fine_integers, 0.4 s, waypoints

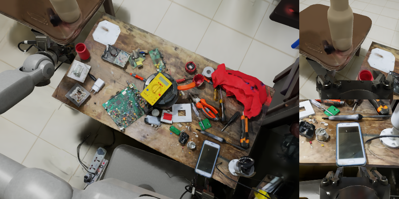R 181 -208 19, 56 -5 -82, -8 -100 0, 39. L 524 544 178, 64 21 -74, 31 -95 1, 87. Camera 151 23 1260, 23 8 -97, 32 -95 0
18090,-20793,1857,29736,-1127,9207,3859,52443,54404,17791,-27967,-4491,-10837,8679

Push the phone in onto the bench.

19141,-21010,1920,29715,-1090,9268,3990,52443,54402,17791,-27968,-4493,-10840,8765
